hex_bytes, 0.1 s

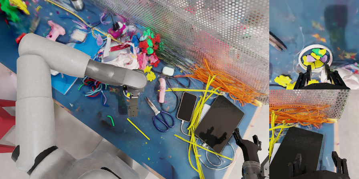R 478 728 -20, 31 55 77, 93 1 -38, 72. L -18 807 200, -9 99 13, -100 -8 -3, 32. Camera 846, 0 97 24, 100 0 0

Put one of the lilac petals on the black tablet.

8008008008008008000008047F07FE7CA7D098E91E
